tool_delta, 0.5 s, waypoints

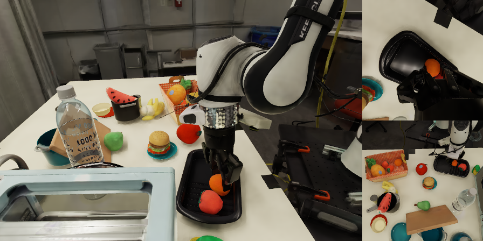R 94 407 388, 7 99 -14, 42 -16 -89, 42. Camera 439, -1 50 87, 100 2 0

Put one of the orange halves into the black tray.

R500500497499501500522
